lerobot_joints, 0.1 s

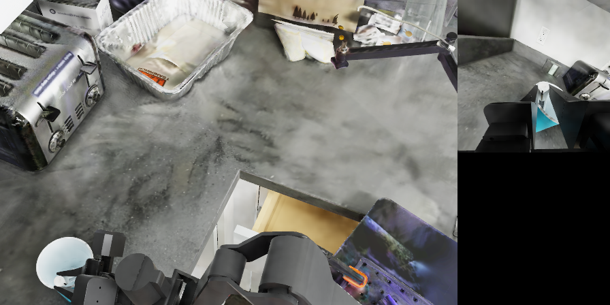R joints 23 131 56 62 0 -26, 503 213 141, 90 38 -23, 44 -79 42, 15. Camera 69 317 1022, 36 -44 -82, -78 -63 0
{"j1.pos": 23.0, "j2.pos": 131.0, "j3.pos": 55.5, "j4.pos": 62.3, "j5.pos": 0.0, "j6.pos": -25.6, "grip.pos": 18}

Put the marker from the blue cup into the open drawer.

{"j1.pos": 23.1, "j2.pos": 127.9, "j3.pos": 55.5, "j4.pos": 59.1, "j5.pos": 0.1, "j6.pos": -25.6, "grip.pos": 7}
